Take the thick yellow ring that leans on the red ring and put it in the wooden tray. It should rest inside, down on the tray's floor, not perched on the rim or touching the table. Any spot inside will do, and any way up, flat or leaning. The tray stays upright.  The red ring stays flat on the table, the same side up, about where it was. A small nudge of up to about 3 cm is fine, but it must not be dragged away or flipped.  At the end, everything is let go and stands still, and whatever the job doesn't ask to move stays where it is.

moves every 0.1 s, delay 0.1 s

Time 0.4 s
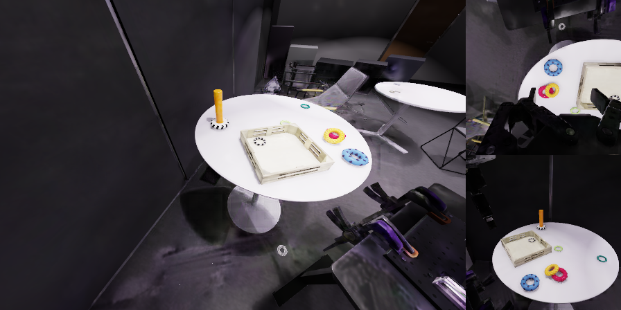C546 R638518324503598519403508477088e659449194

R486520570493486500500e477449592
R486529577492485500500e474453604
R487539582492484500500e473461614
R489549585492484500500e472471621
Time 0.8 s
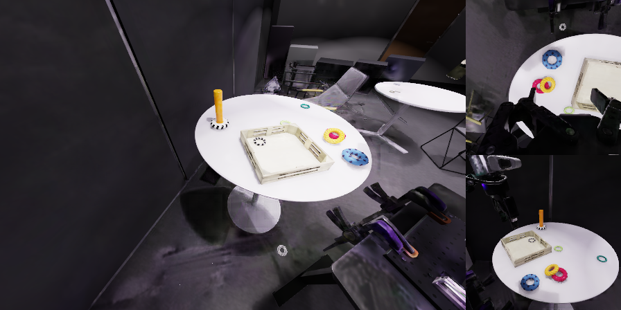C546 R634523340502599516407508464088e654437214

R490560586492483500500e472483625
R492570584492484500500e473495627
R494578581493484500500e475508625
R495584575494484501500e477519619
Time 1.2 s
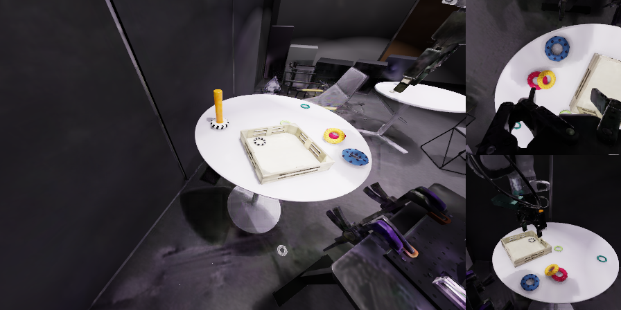C546 R631540361501600509414506449088e647432244

R496586568494485501500e480529611
R497586560495486501500e483536601
R499582552496487501500e486540589
R500575544497489501500e489541575
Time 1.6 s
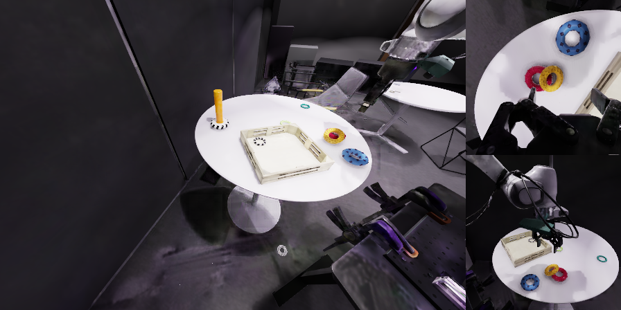C546 R631565376501600503422503437088e641437273

R501565536498491501500e492538561
R500551529499493501500e494532547
R499533523500495502500e497524532
R498517518501496502500e499514519
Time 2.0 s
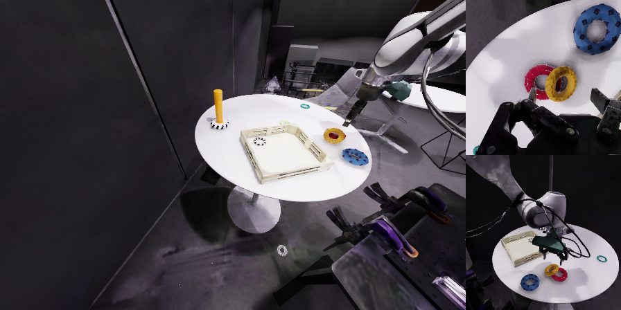C546 R631585383502600499428501430088e638447290

R498505514501498502500
R499499511502499502500
R499497509
R499498508
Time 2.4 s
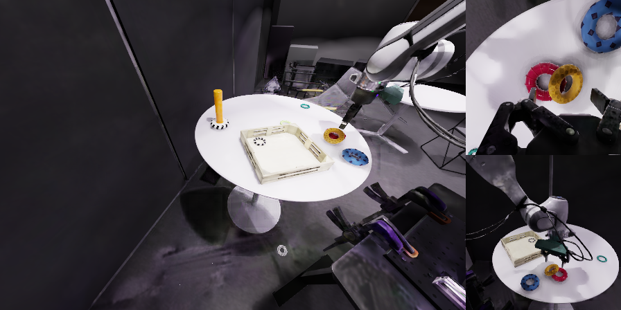C546 R631588385502600499429501429088e638450294

R499498507
R499499506
R499500504
R499501502
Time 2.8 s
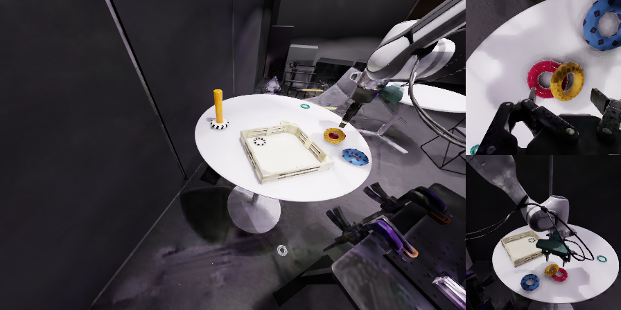C546 R631587387501600500430501429088e638450294

R499502501
hold
hold
hold
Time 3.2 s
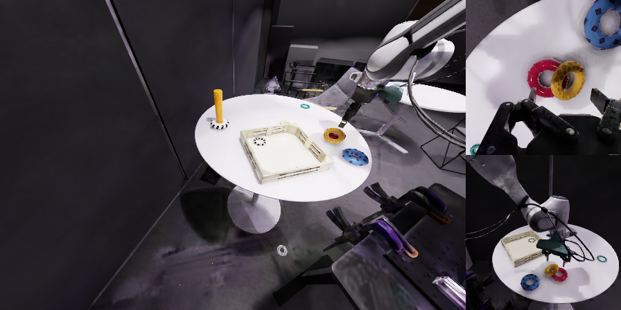C546 R631588387500600500430500429088e638450294

hold
hold
hold
R501508502500499500484
R502517505500499500484
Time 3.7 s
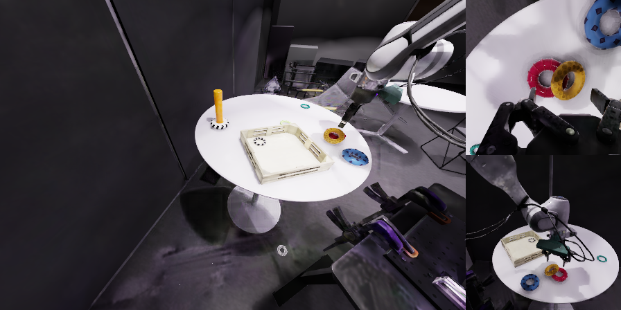C546 R631588387500600500430500429088e638450295

R502524505499499500476
R501528504499499500486
R500526503500500500479
R500522503500500500486
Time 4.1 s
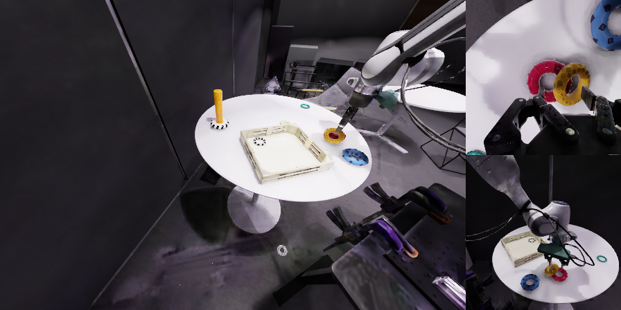C546 R632594388500600500430500428061e638453298

R499515502500500500487
R499510502500500500494
R499505502500500500491
R500502501500500500495
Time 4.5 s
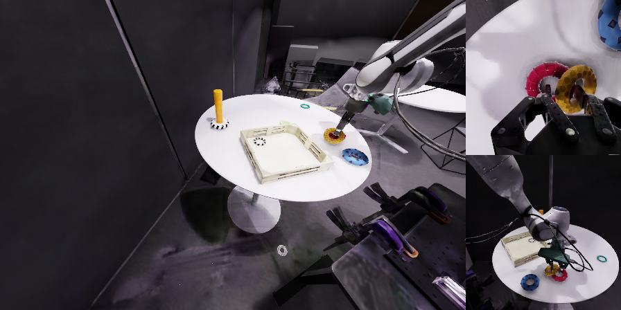C546 R632599388501600500430500428044e638456301

R500500501500500501484
R500499501500500501490
R500499500500500500464
R500499500500500500472
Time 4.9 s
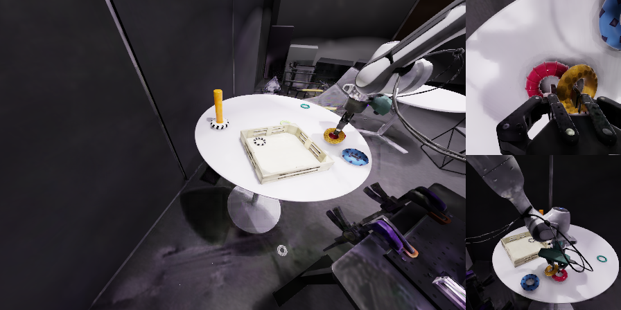C546 R632599389500600500430500428028e638456301

R499499500500499500474
R499499499500499500481
R500498499500500500481
R500497499500500500481
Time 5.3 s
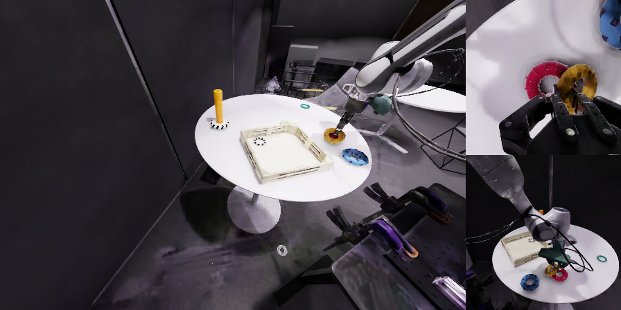C546 R632599389500600500430500428020e638456301

R500491499
R500485499
R500473499
R500462497
R499452494
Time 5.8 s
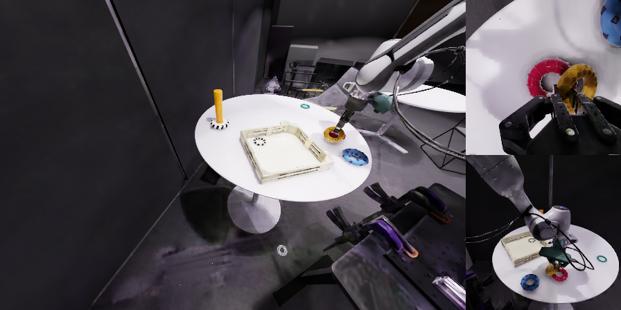C546 R631597390500600501430501428020e638455300

R497447490
R495452487
R493459484
R494473483497500498490
